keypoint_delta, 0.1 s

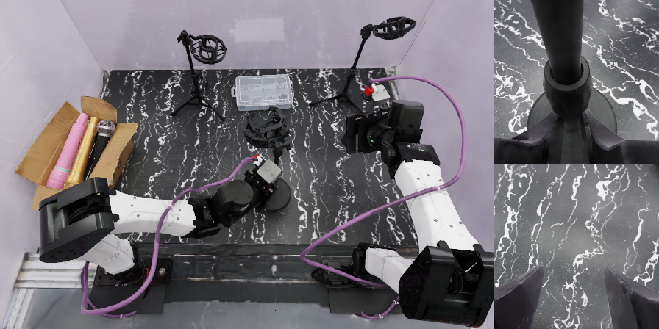R 284 663 459, -20 59 78, 97 1 24, 59. L 57 716 340, 69 29 67, 69 2 -72, 17. Camera 834, -1 87 49, 100 2 0

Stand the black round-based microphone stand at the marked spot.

R500500500496500499504500501 L500500500489499512512500488
